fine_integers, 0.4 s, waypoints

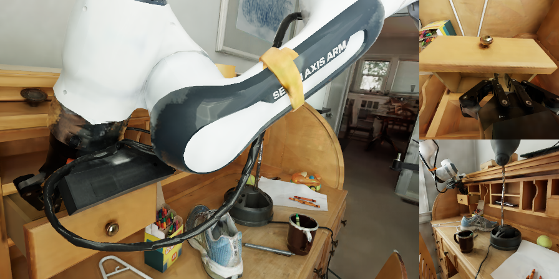R 734 290 212, 50 -3 -87, 6 100 -1, 18. Camera 358 469 436, 51 -82 -25, -83 -55 9
73378,28953,21216,739,26160,-289,1830

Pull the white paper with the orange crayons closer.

68902,27770,27066,816,26765,-229,1892
